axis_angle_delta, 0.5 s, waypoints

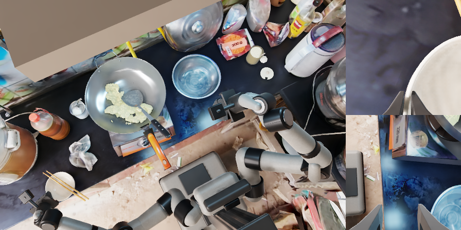R 273 -80 407, 20 53 -82, 98 -7 20, 28. L 337 684 58, 63 -2 -77, 21 -96 20, 5. Camera 127 155 1231, 24 -12 -96, -45 -89 0

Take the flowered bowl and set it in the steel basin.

right position: 0.0 0.0 0.0; rotation: -0.62 -0.59 0.51 0.1; gripper: 2.8
left position: 6.9 -8.2 15.6; rotation: 0.04 -0.04 -1.00 9.9; gripper: 0.0
